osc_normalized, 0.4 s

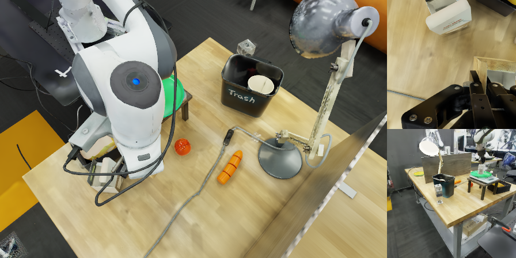R 640 -275 196, -16 -13 -98, -25 96 -9, 5. Camera 892 -335 805, -31 34 -89, 74 67 0

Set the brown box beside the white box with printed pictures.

[-0.013, -0.105, -0.289, 0.001, 0.018, -0.004, 0.99]
